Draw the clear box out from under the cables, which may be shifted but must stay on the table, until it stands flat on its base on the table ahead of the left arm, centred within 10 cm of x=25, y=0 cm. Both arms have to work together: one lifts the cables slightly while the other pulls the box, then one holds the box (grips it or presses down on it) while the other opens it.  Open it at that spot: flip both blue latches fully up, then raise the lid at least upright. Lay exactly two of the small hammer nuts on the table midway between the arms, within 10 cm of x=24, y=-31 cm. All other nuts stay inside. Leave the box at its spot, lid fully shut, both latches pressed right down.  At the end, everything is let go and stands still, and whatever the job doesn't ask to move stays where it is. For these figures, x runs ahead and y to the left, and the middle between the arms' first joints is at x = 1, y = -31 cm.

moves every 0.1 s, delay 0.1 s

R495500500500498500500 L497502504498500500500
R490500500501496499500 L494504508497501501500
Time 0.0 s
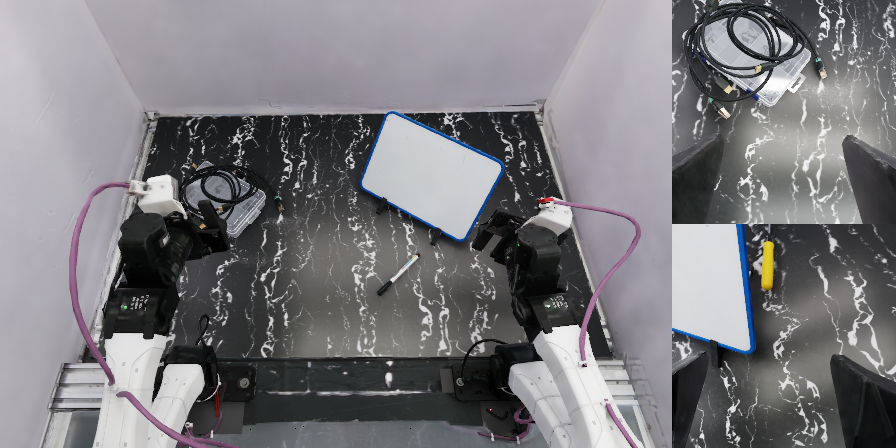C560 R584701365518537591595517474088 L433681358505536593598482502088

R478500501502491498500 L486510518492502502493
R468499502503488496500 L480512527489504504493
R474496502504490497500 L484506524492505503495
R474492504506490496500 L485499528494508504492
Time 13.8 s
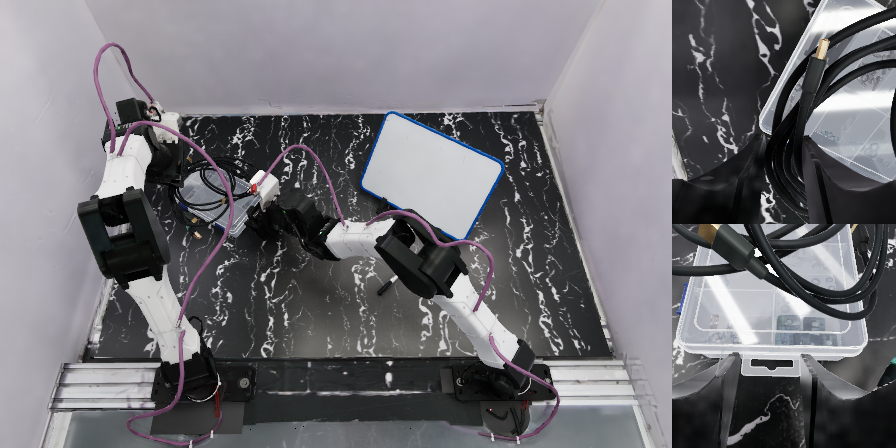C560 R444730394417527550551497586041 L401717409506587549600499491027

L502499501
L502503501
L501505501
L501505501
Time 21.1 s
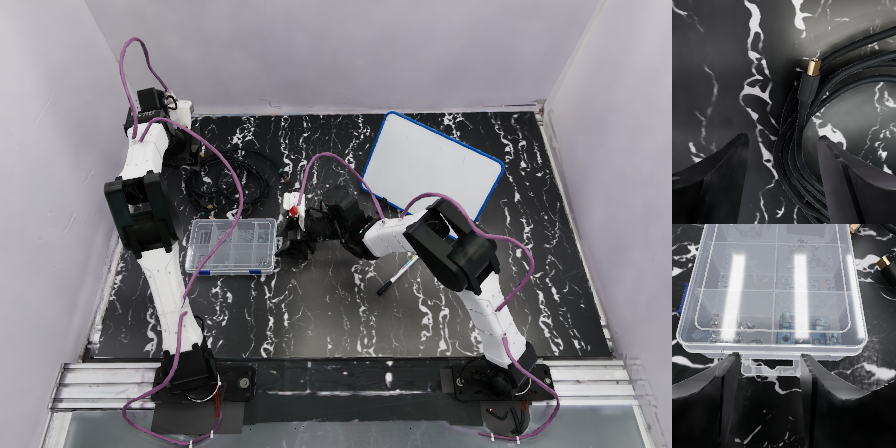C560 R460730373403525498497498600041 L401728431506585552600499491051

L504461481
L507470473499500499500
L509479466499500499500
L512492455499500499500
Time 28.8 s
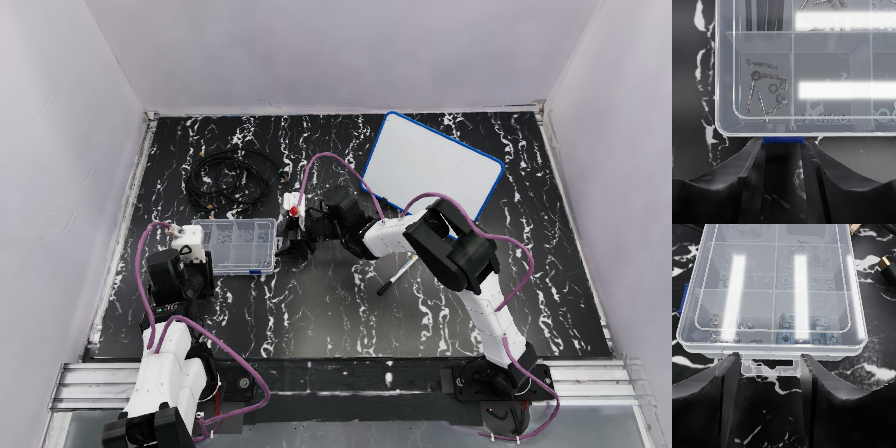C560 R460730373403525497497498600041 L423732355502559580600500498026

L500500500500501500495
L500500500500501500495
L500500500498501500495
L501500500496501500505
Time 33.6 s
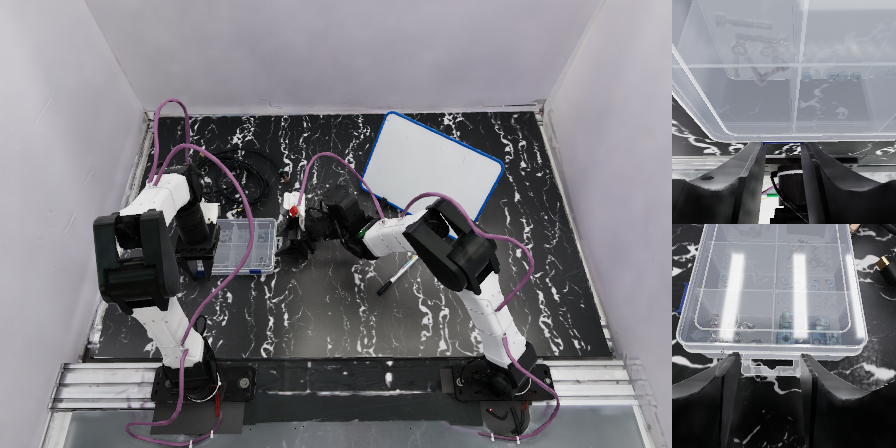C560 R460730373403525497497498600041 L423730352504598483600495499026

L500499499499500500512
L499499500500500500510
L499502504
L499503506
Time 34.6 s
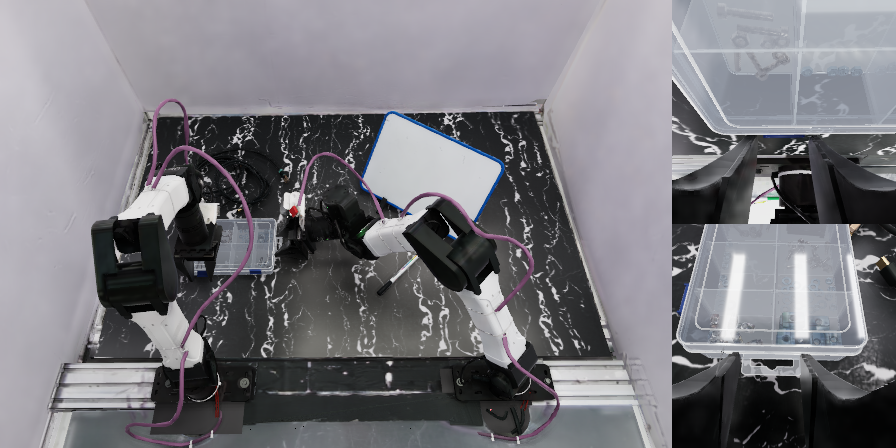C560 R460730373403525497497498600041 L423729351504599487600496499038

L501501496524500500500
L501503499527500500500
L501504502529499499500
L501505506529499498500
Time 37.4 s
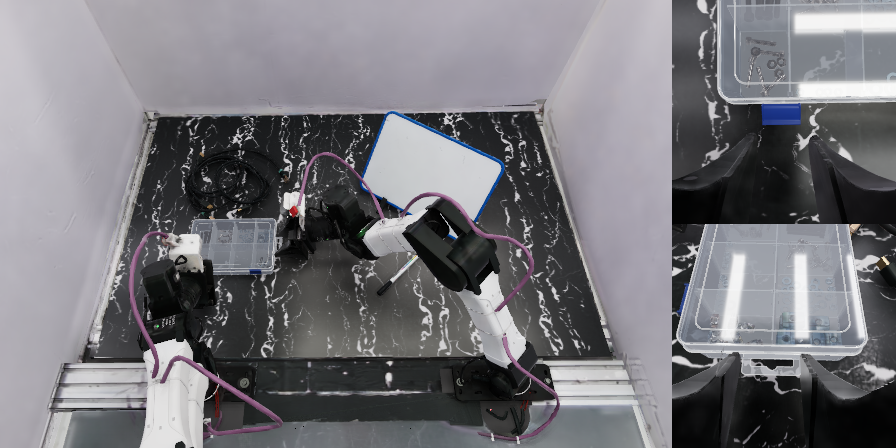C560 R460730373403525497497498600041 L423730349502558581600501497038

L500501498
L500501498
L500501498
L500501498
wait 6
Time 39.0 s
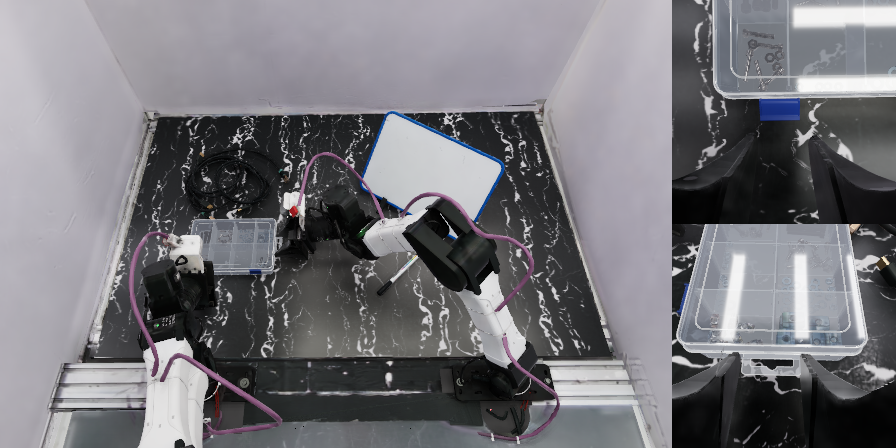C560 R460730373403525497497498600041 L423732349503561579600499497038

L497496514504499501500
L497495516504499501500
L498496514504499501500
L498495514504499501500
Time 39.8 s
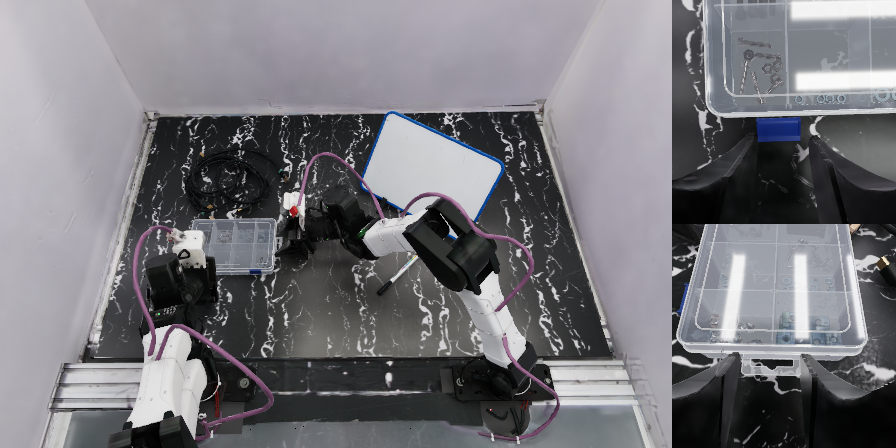C560 R460730373403525497497498600041 L423733352504562578600499495038

L497492509505498501500
L498493508504498501500
L498493508504498501500
L498494506503499501500
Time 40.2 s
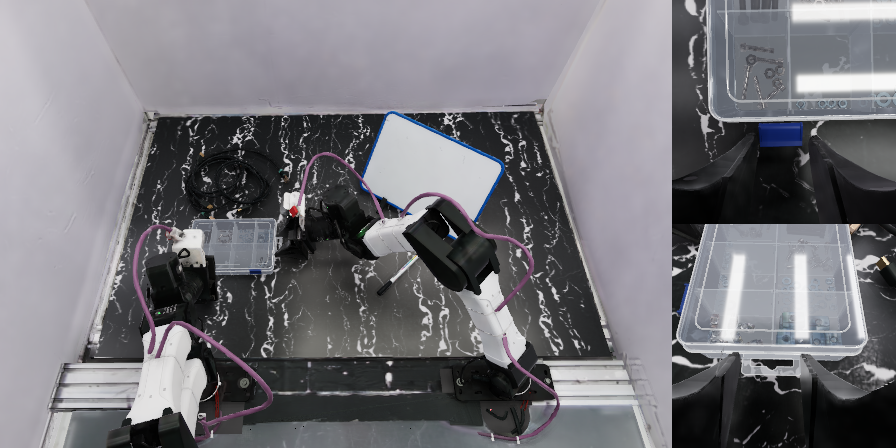C560 R460730373403525497497498600041 L423733353503561579600500496038

L498496504
L498497502
L499498501
hold
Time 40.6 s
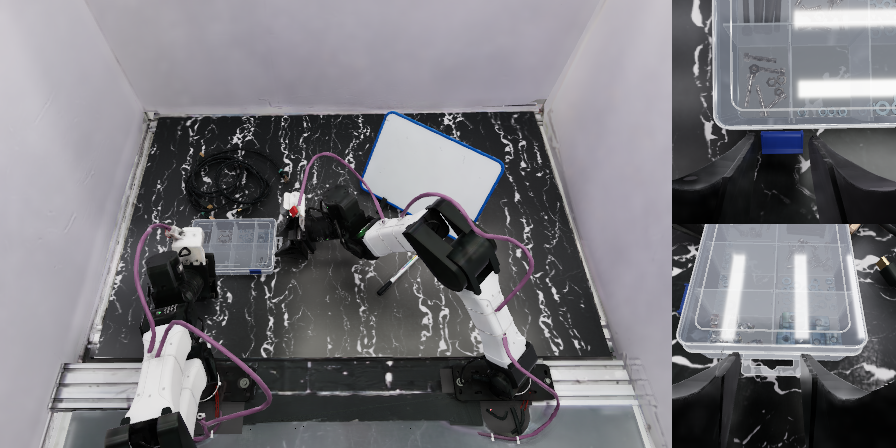C560 R460730373403525497497498600041 L423732354503559580600500496038

L500499500500500500495
L500499500500500500495
L500499500500500500490
L500499500500500500490
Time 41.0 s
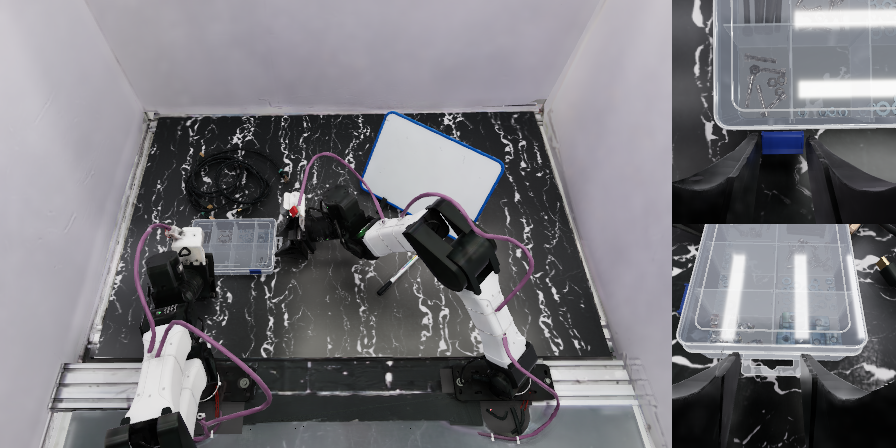C560 R460730373403525497497498600041 L423732354503559580600500496032

L500499500500500500490
L500499500500500500490
L500499500500500500490
L500499500500500500495
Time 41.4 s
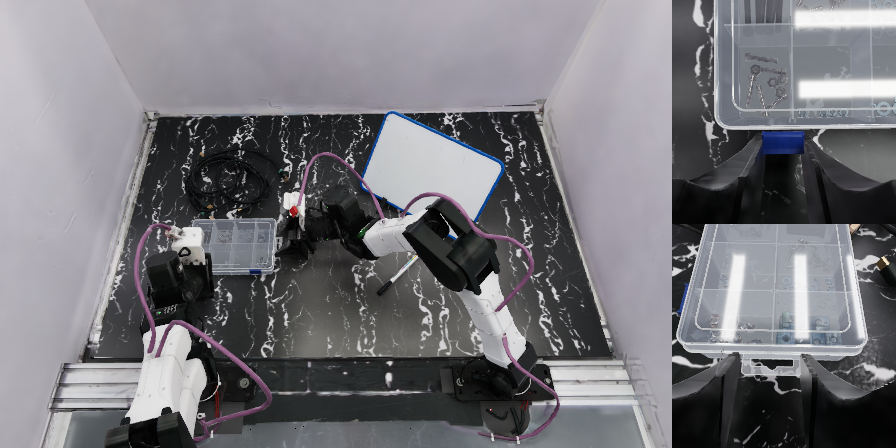C560 R460730373403525497497498600041 L423732354502559580600501497026

L500499500500500500495
L500499500498500500495
L500499500497500500505
L500499499492500500500
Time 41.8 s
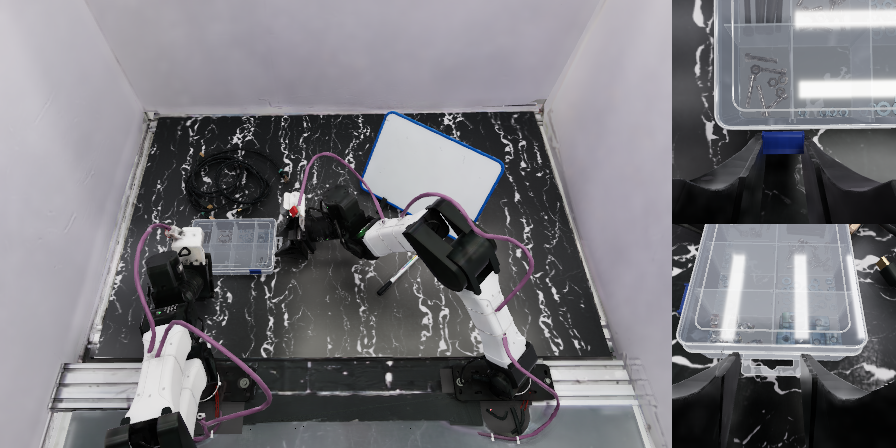C560 R460730373403525497497498600041 L423732354502560580600500497026

L500498499488500500500
L499499498482500500500
L499498498479500500500
L499499497477500500500
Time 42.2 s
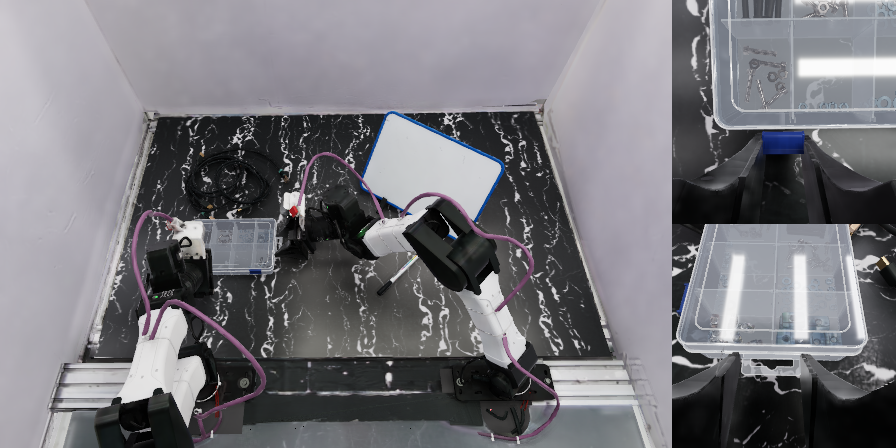C560 R460730373403525497497498600041 L423732353503570571600499497026

L499499497476500500500
L499498496476500500500
L499498496475499501500
L499498495475499501500
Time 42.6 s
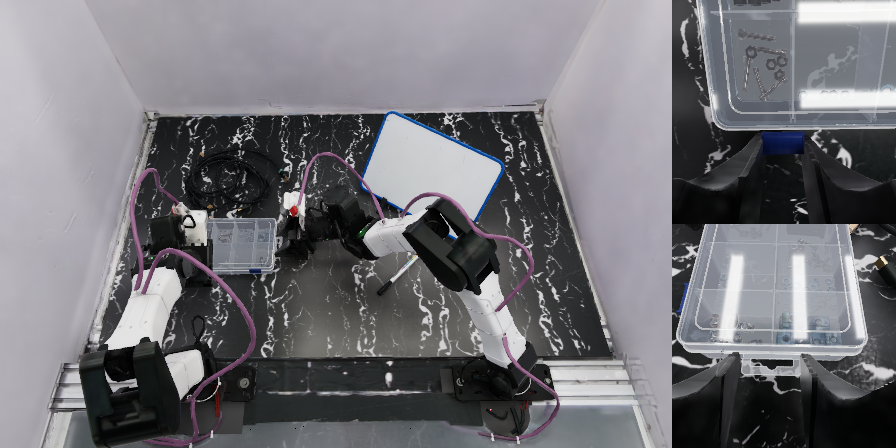C560 R460730373403525498497498600041 L423731353504588548600497497026

L499498495475499501500
L499498495475500501500
L499498495475500501500
L499498495475500501500
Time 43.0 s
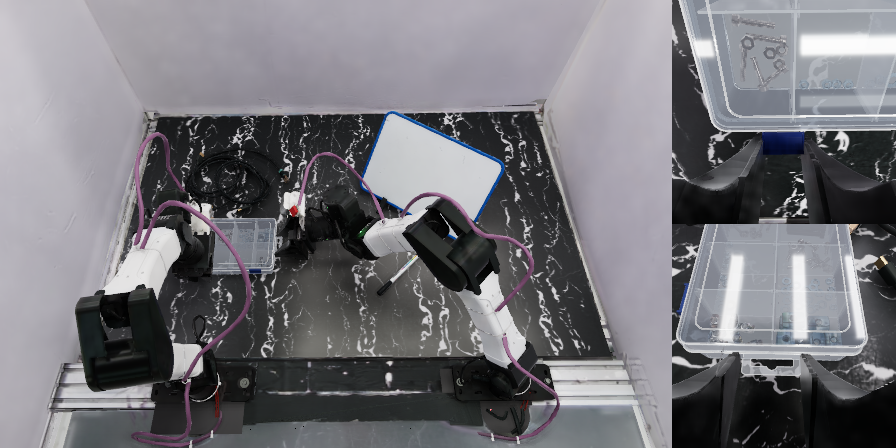C560 R460730373403525498497498600041 L423730353504596526600497497026

L499497495475500501500
L499497495475500500500
L499497495475500500500
L499497496478500500500
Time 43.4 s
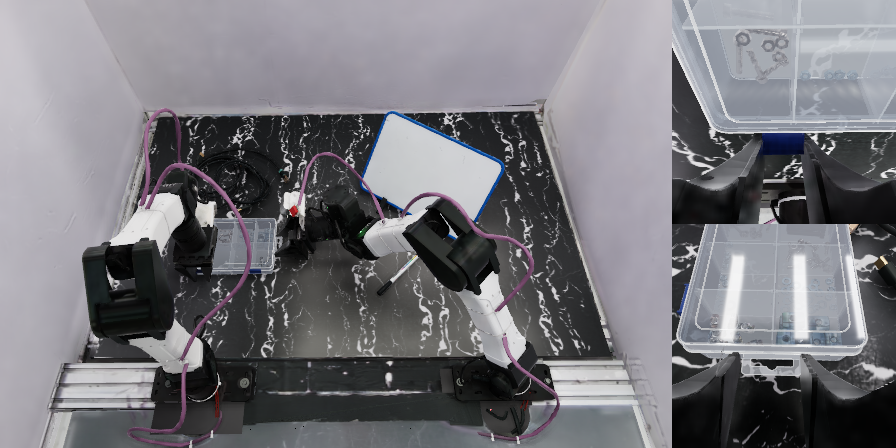C560 R460730373403525498497498600041 L423729352505600497600495498026

L499498496480500500500
L499498496486500501500
L500498496489500501500
L499498496494500501500
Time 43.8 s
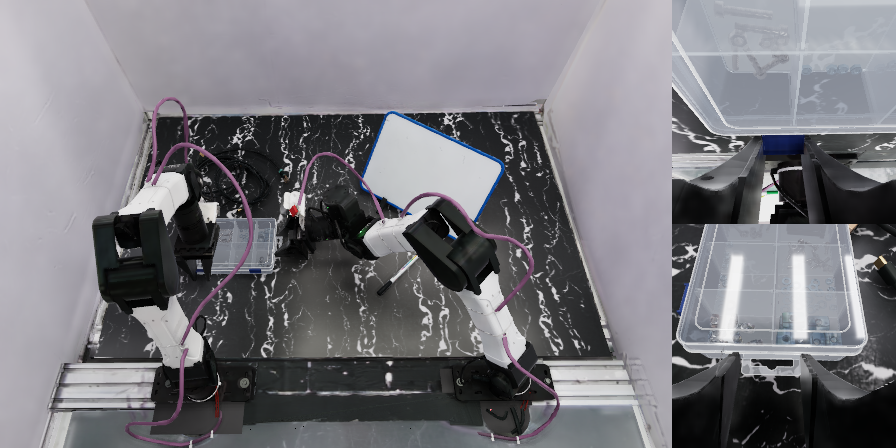C560 R460730374403525498497498600041 L423729352505598481600494499026

L499499496495500501500
L500499497497500501500
L499499497497500501500
L499499497
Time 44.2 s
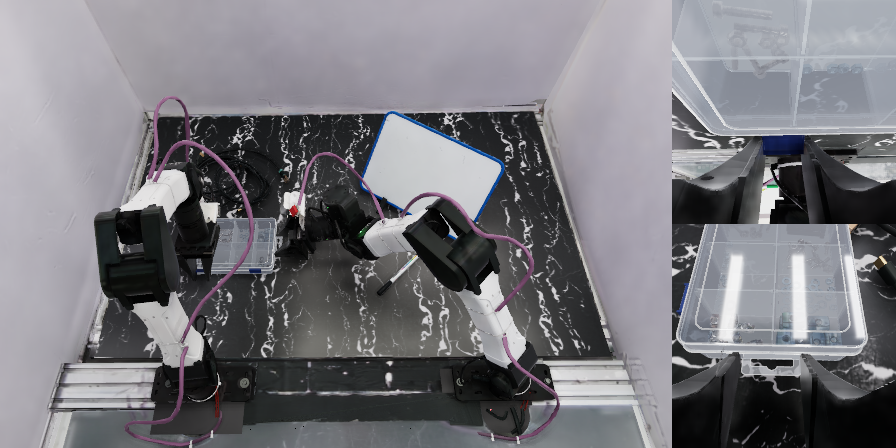C560 R460730374403525498497498600041 L423729352505598479600494500026

L499499497
L499499497
L499499498
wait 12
L500499499500500501524
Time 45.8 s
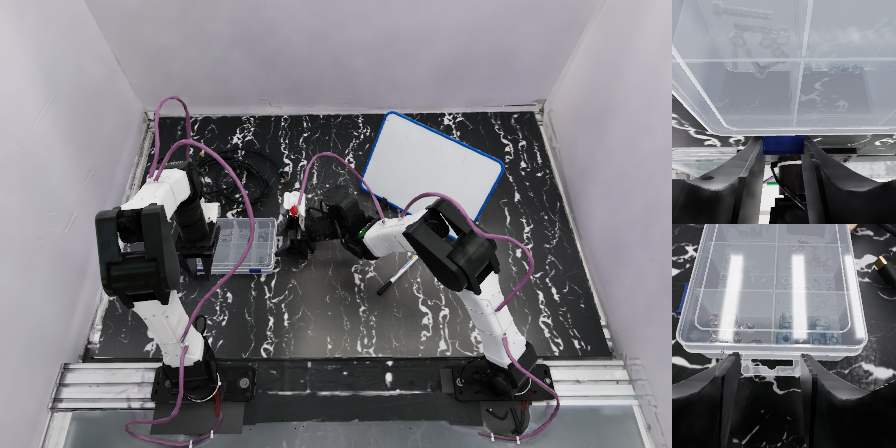C560 R460730374403525498497498600041 L423729352505597478600495500026

L500500499500500501524
L501500498500501500519
L504501497
L505501497499501497500
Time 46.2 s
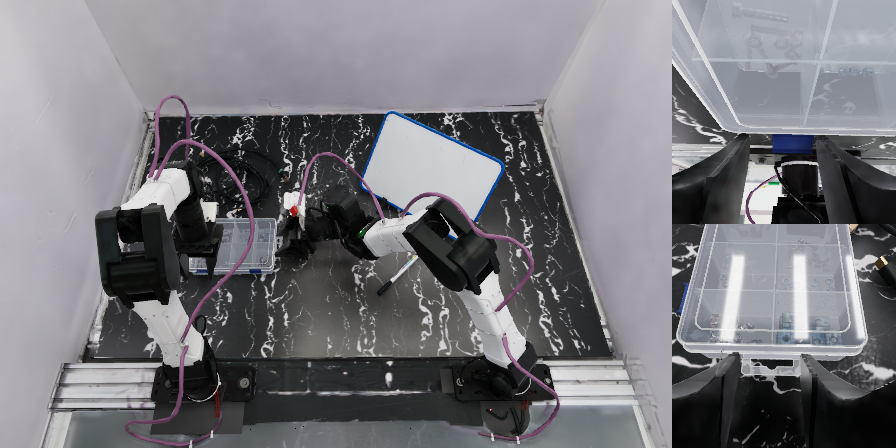C560 R460730373403525498497497600041 L421729352501598478600499500049

L505501497499501497500
L505501497499501497500
L504499497501501497500
L503497496503500497500
L503492494507500498500
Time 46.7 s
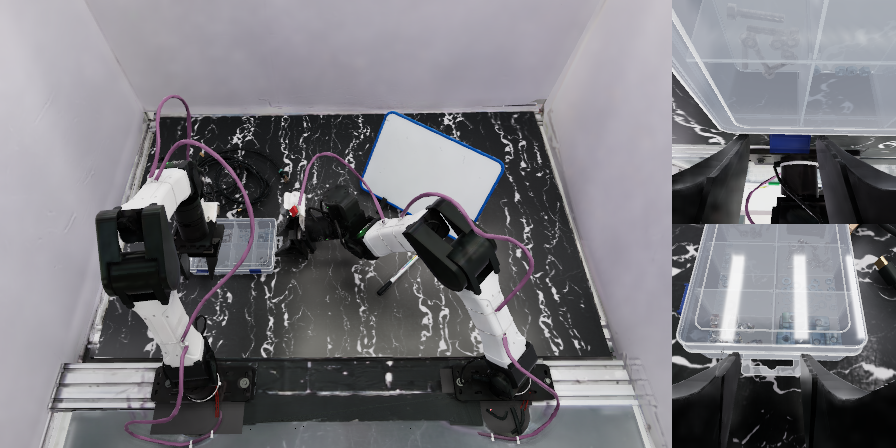C560 R460730373403525498497497600041 L422729352502598478600497500049

L502486492512500499500
L503482493518501499500
L503481496521501499500
L508488498522501499500
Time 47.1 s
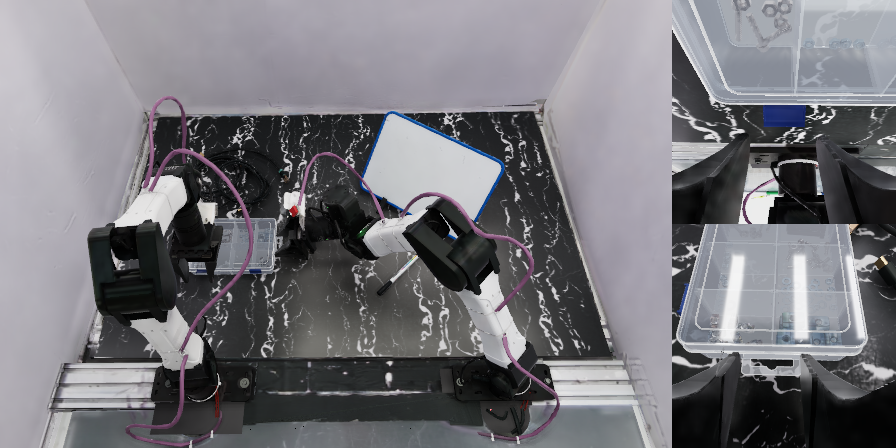C560 R460730373403525498497497600041 L423724349503599487600497499049

L513496501522500499500
L520502503524500500500
L525504505526500499500
L527503508529498499500
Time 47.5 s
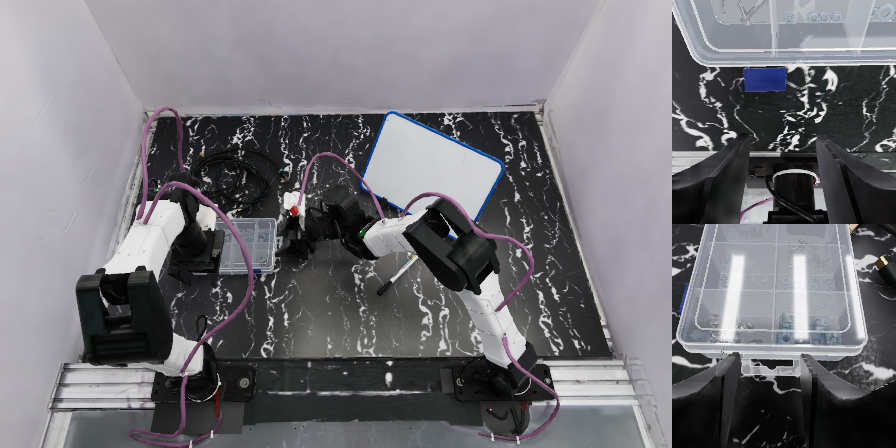C560 R460730373403525498497497600041 L427722345502600506600498496049

L526502511530497499500
L526502513531496499500
L525502514531496499500
L523501514532494499500
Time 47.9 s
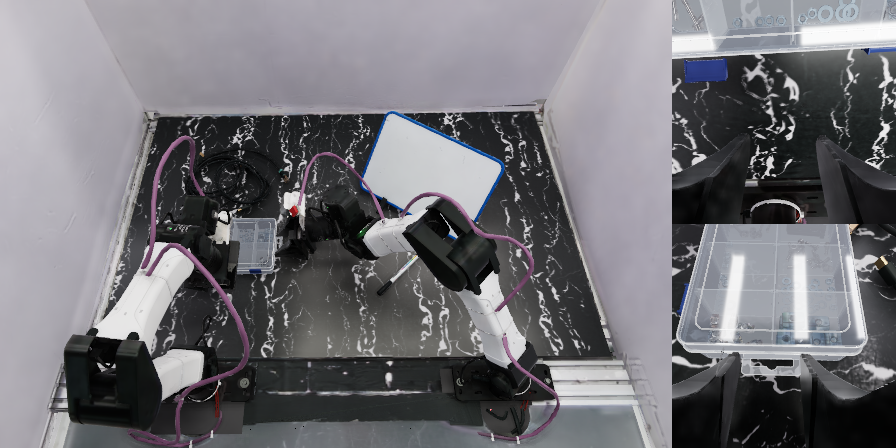C560 R460730373403525498497497600041 L436723343504595531600498492049

L522499515532493499500
L522498516532493499500
L522497516532492498500
L520498518530491498500
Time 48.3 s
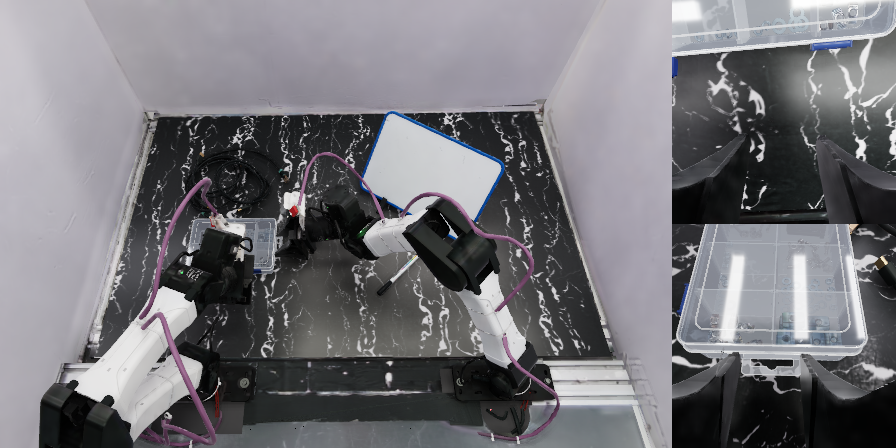C560 R460730373403525498497497600041 L444725341506584553599500488049

L517498520529490497500
L511499524524489497500
L506500526520489497500
L504498526517490496500
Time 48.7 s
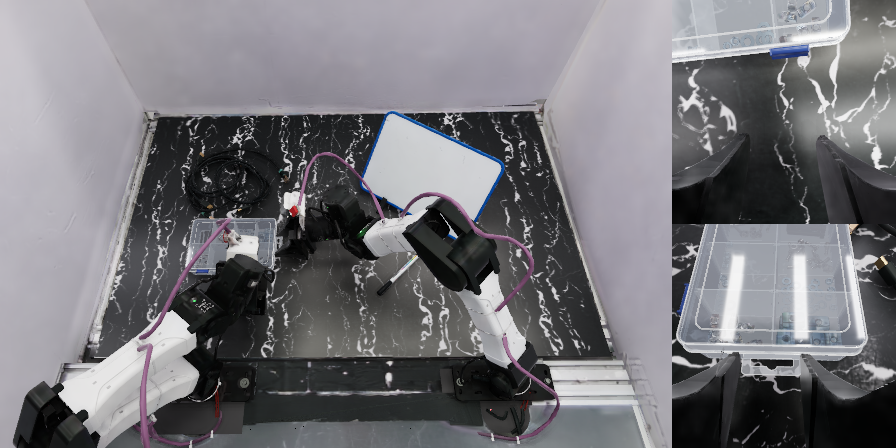C560 R460730373403525498497497600041 L449728342506573569599503488049

L504498524515492496500
L505498520513494496500
L505498518512495497488
L505499518511496497488
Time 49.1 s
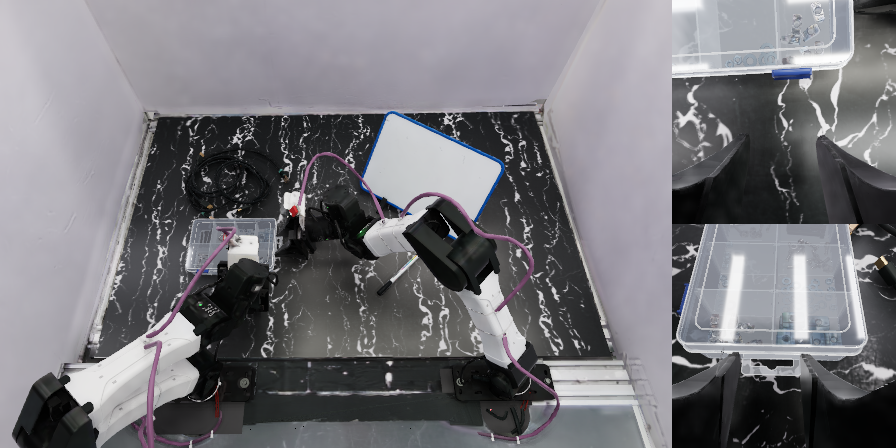C560 R460730373403525498497497600041 L450730345503566575600503493046

L505501518510496497491
L503499516509496497500
L503496514508496497500
L502493512508496497500
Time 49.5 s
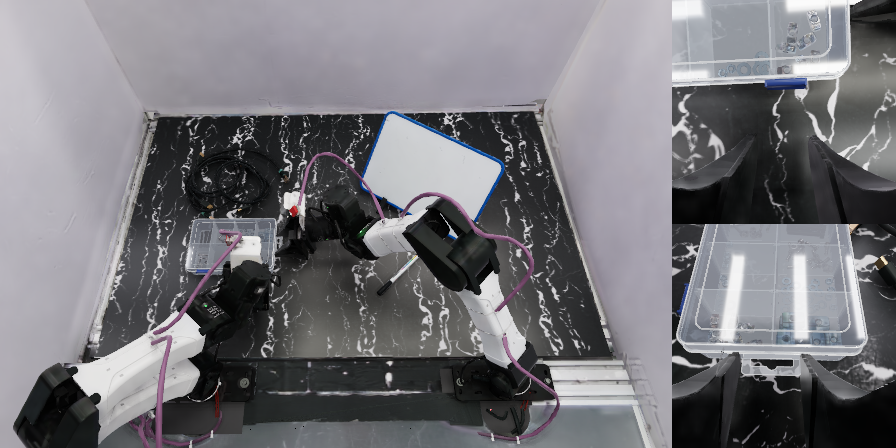C560 R460730373403525498497497600041 L451732347503564577600503493038

L501494511507497498500
L500495510506497498500
L500496509506497498500
L500496508505497499500
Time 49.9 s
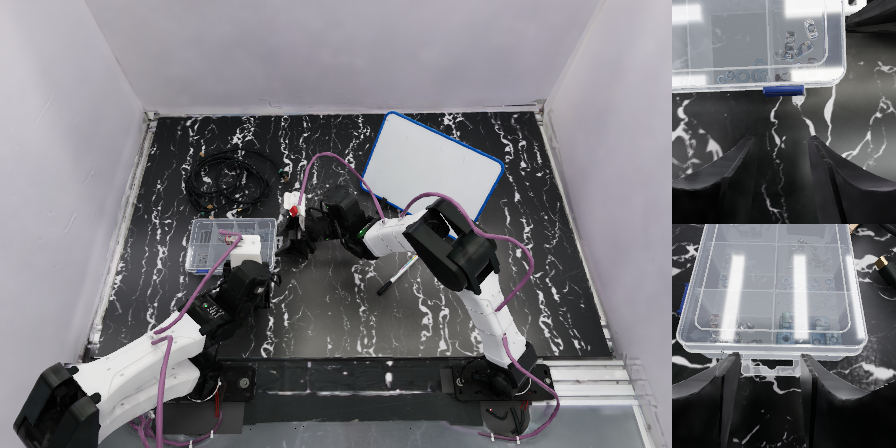C560 R460730373403525498497497600041 L451731348503562578600502494038

L501497506504498499500
L501497505503498499500
L501498503
hold
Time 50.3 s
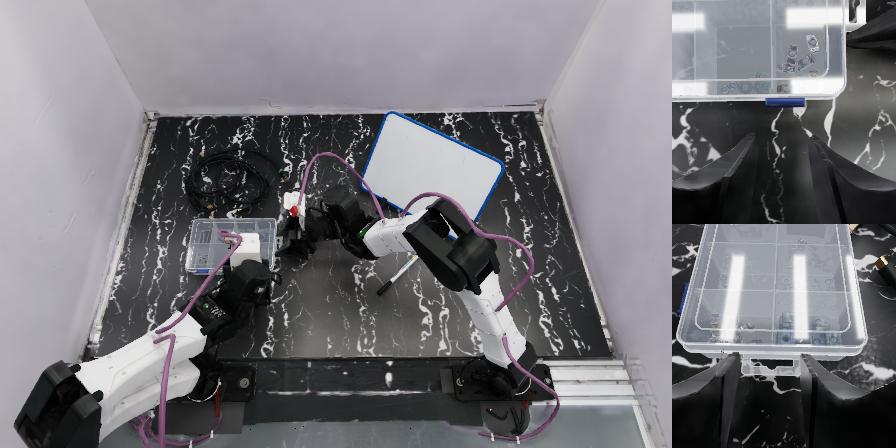C560 R460730373403525498497497600041 L451730350502559580600502496038

hold
L500502498
L500502498
L500502498
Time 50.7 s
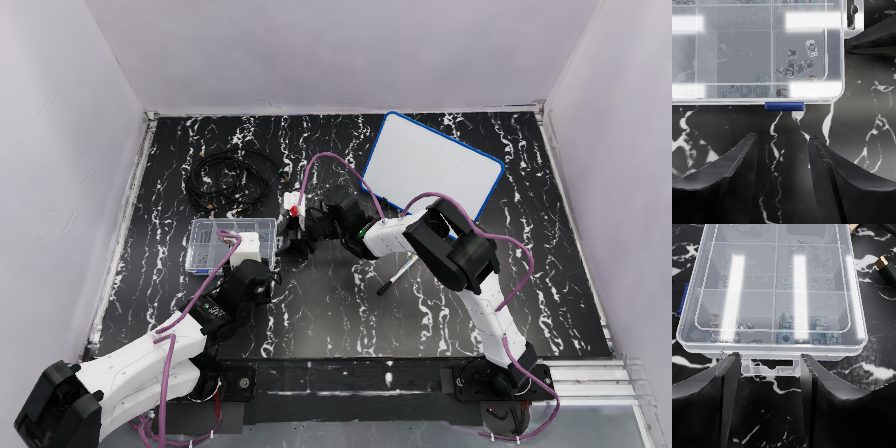C560 R460730373403525498497497600041 L451730350502559581600501497038

hold
hold
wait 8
L499502503
L500502508
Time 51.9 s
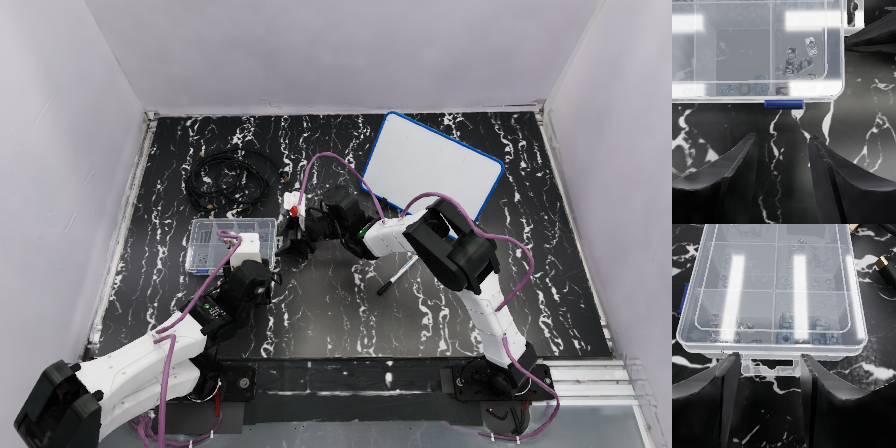C560 R460730373403525498497497600041 L451730350502559581600501497038

L500503511
L502500514
L505496516503503497500
L507495515503504497500
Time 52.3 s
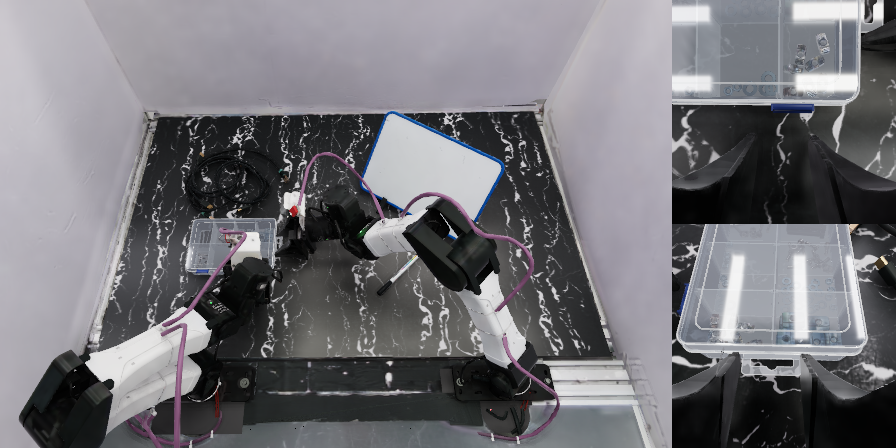C560 R460730373403525498497497600041 L450733351499562579600504499038

L507494516503504497500
L507495515503503497500
L506493514504503497500
L507491512504503497500
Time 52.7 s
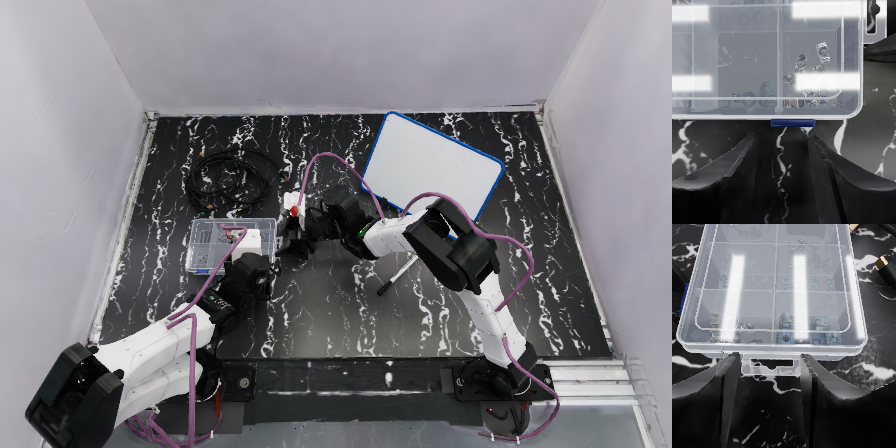C560 R460730373403525498497497600041 L450734353499562578600504498038

L507490510504503497500
L506491509504502497500
L506491508504502497500
L506491508504502497500
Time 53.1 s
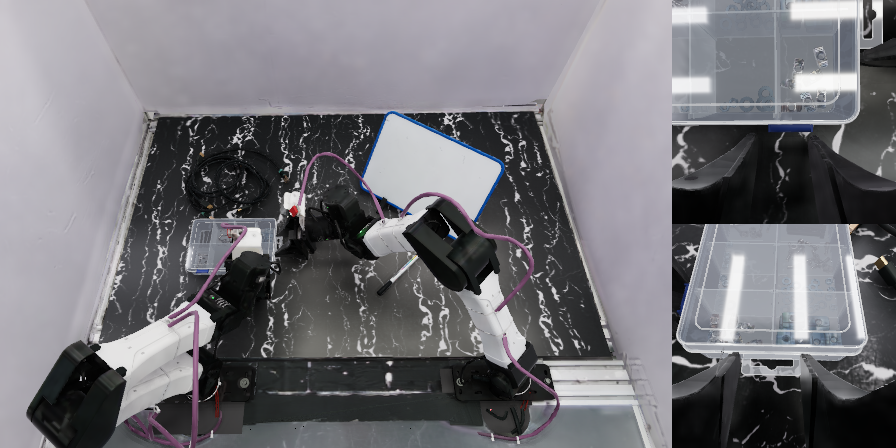C560 R460730373403525498497497600041 L450734354500562579600503497038

L505492507503501498500
L504493506503501498500
L503495504
L502496503
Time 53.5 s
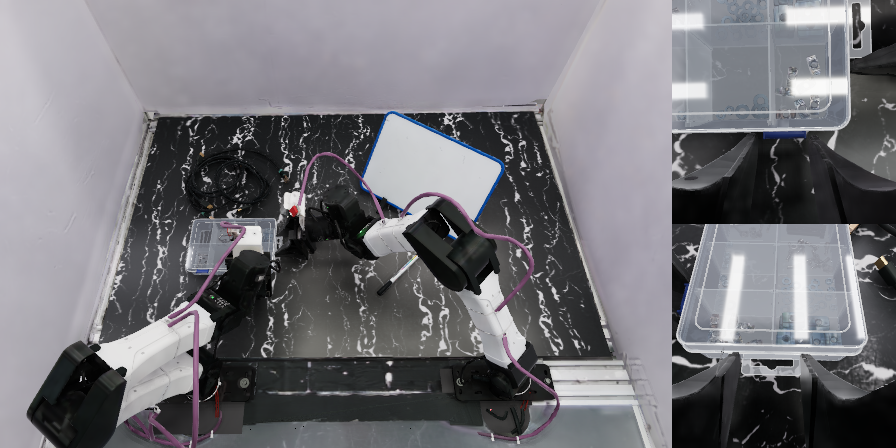C560 R460730373403525498497497600041 L452732355503560580600502495038

L501497502
L500498501
L500498501
L500498501
L501498501
L500498501
hold
L500498501
L501498501
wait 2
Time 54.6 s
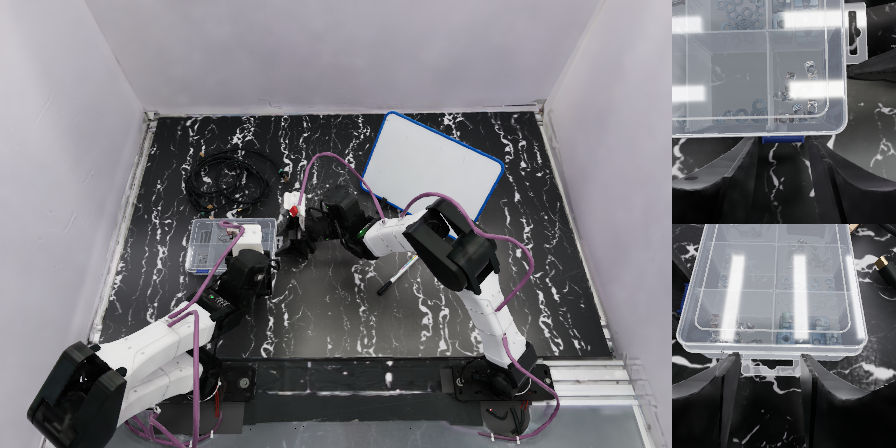C560 R460730373403525498497497600041 L452732356503559581600501495038

hold
hold
L500500499499500500495
L500500499499500500495
L500501499499500500490
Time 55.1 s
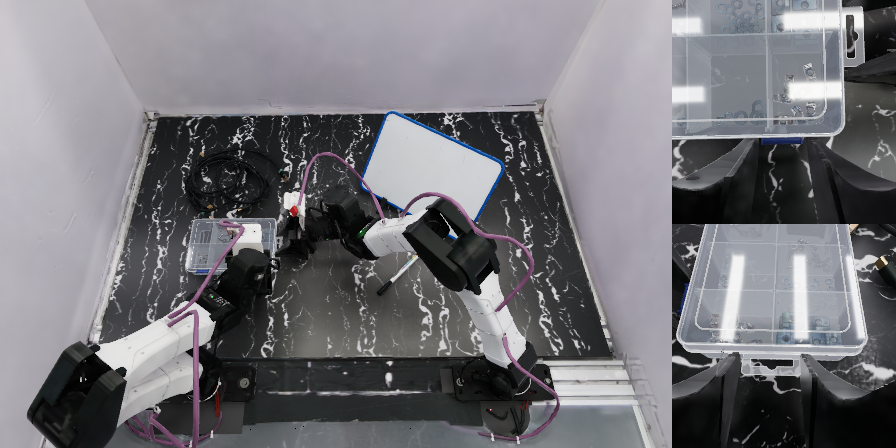C560 R460730373403525498497497600041 L452731356503559581600501495035

L499502498499500501490
L499502498499500501490
L500502498499500500490
L500502498499500500495
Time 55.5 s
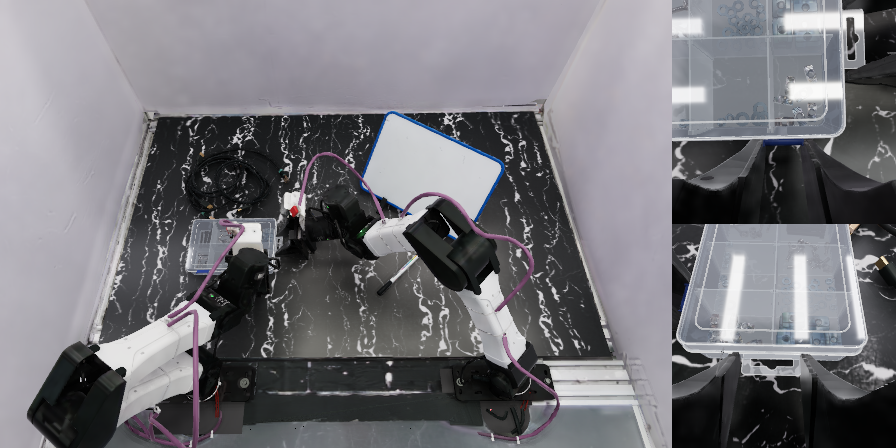C560 R460730373403525497497497600041 L452731356503559581600501496026

L500502498499500500495
L500502498497500500495
L500502498495500500505
L500502497490500500500
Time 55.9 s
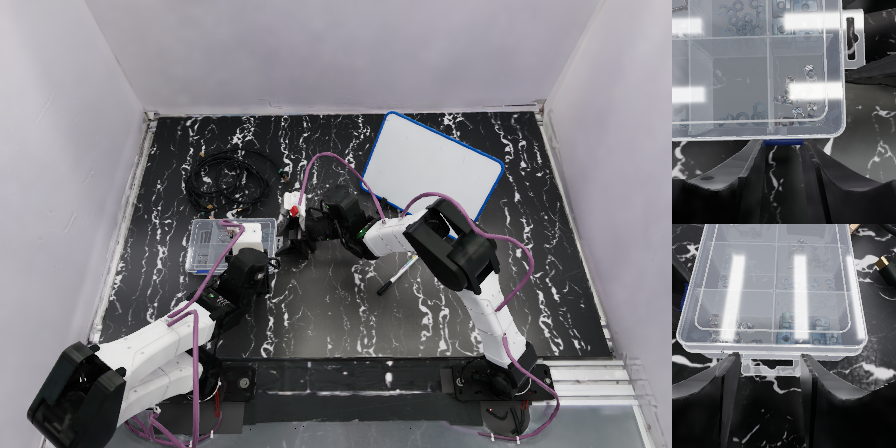C560 R460730373403525497496497600041 L452731356503559580600501496026

L500502498485500500500
R500500502 L499502497480501500500
R500500502 L499502496476501500500
R500500502 L499502496474501500500
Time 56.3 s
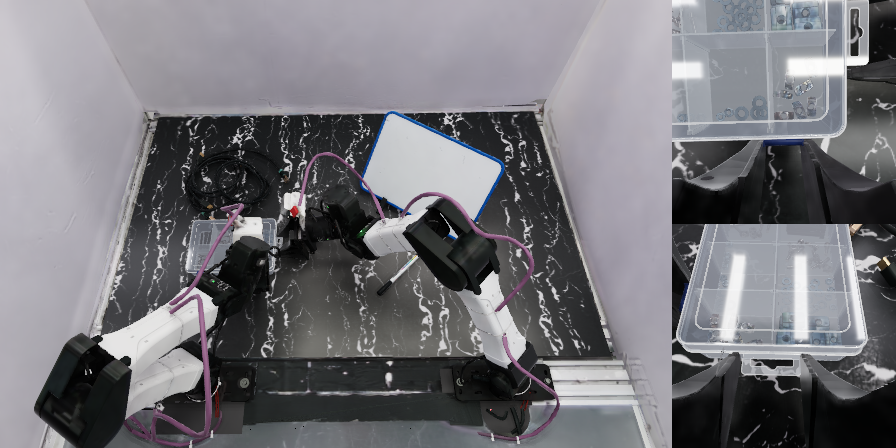C560 R460730373403525497496497600041 L452731355503571571600500496026

R500500502 L499501495473501501500
R500500502 L499501495473501501500
R500500502 L499501495473501501500
R500500502 L499501495473502500500
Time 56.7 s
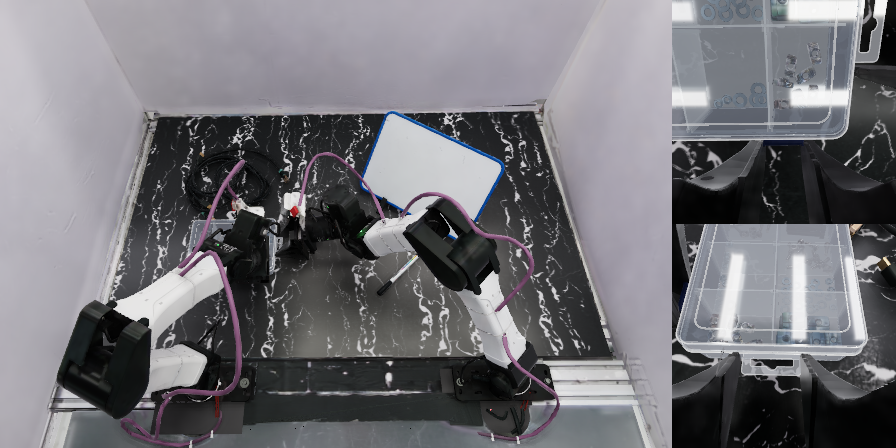C560 R460730373403525497496497600041 L452731355502588548600499498026

R500500502 L499501495473502500500
R500500502 L499501494473502500500
R500500502 L499501494473502500500
R500500502 L499501494473502499500
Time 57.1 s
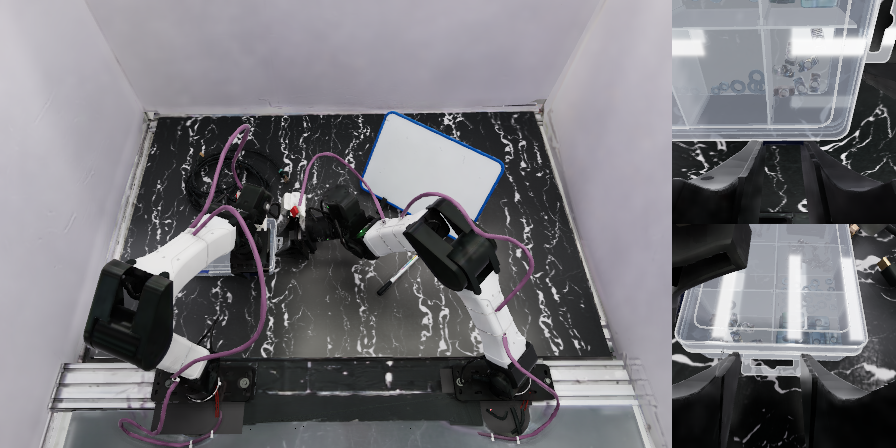C560 R460730373403525497496497600041 L452730354502598519600498498026

R500500502 L499501495472502499500
R500500502 L499501495475501499500
R500500502 L499501495477501499500
R500500502 L498501496484501500500
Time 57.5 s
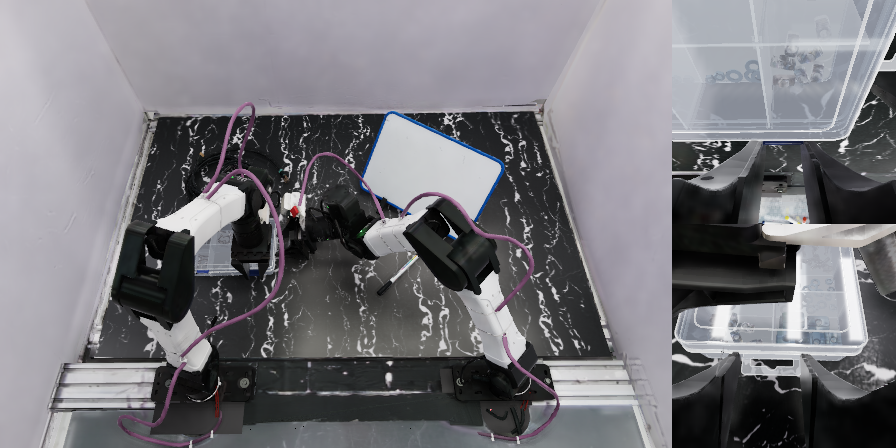C560 R460730373403525497496497600041 L452729353503600495600497499026

R500500502 L498501496488501500500
R500500502 L498501497493501500500
R500500502 L498502497495501500500
L498502497497501500500
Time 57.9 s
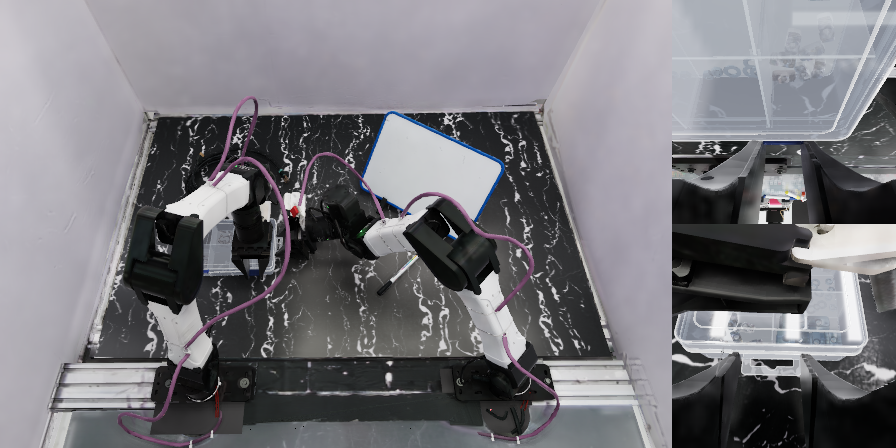C560 R460730373403525497496497600041 L452729353503599485600497499026

L498503498497501500500
L497503497497501500500
L498503497497501500500
L498502498
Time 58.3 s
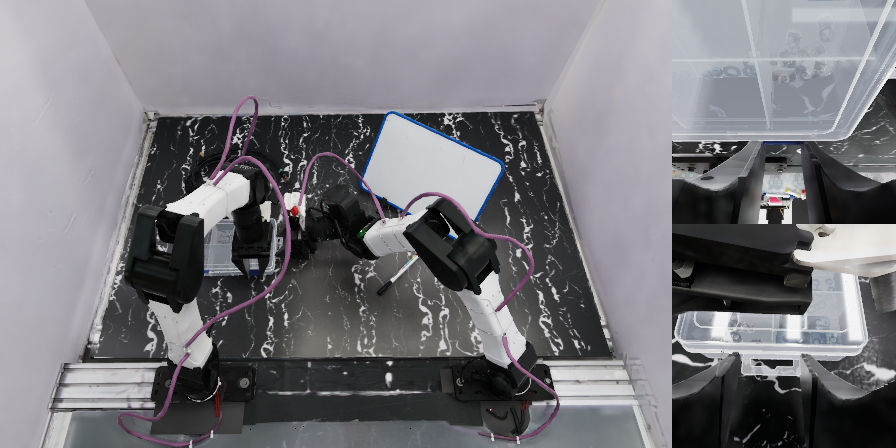C560 R460730373403525497496497600041 L452729353503599483600497499026

L498501498
L498501499
hold
hold
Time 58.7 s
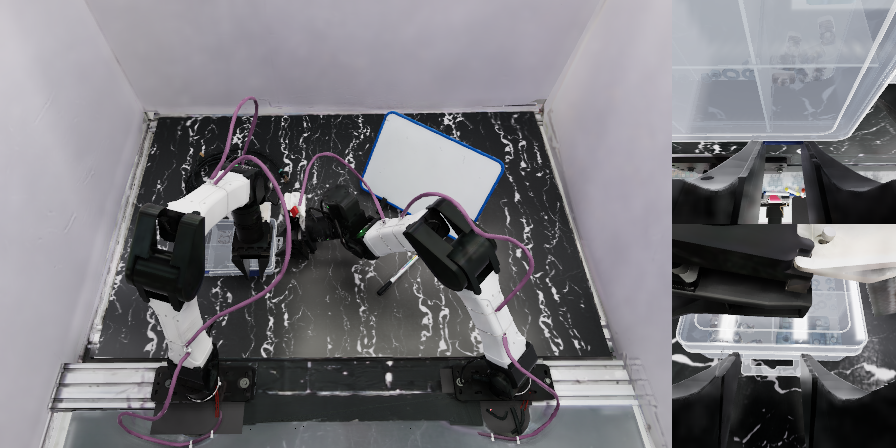C560 R460730373403525497496497600041 L452729353504598483600496499026

hold
L499500499500501501514
L499500499500501500512
L499500499500500500510
hold
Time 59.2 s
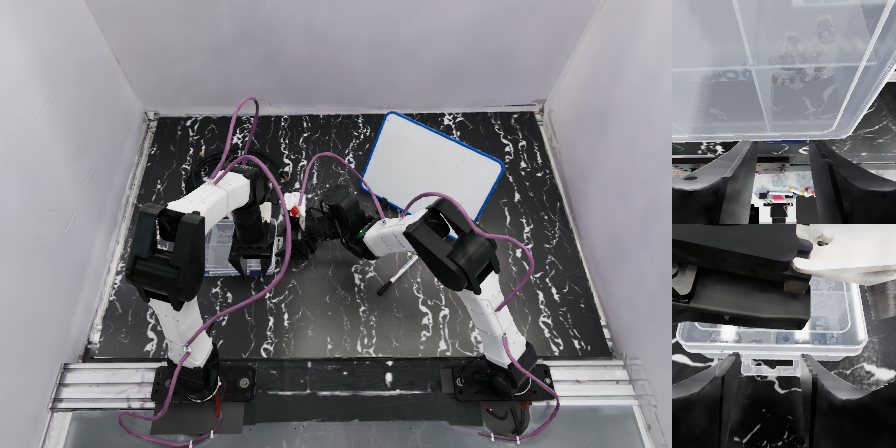C560 R460730373403525497496497600041 L452729353504598482600495497038

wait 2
L500500499502498501500
L500500499504499501500
L500500497509499501500
L501499494514499501500
